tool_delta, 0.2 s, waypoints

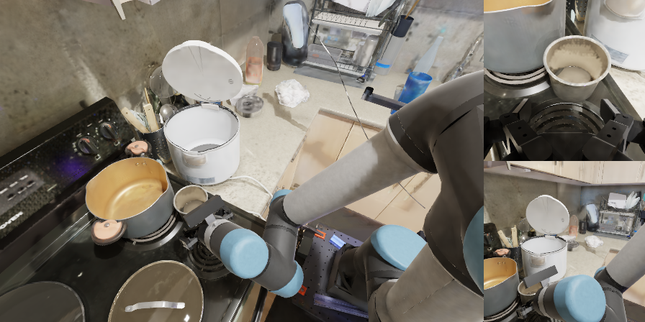R -119 605 303, -44 70 56, 78 -2 63, 85. Camera 885, 0 75 66, 100 0 0

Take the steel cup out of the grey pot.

R494514502497504506501
